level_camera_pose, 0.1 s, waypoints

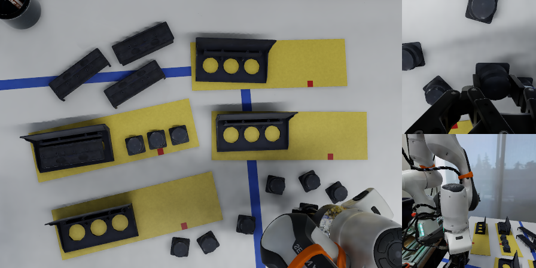R 301 881 -131, 0 100 1, -99 0 15, 41. Camera 966, 6 100 5, 100 -6 0
R575720217500600501401500515041

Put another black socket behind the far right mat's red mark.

R582719239500600500414500551001
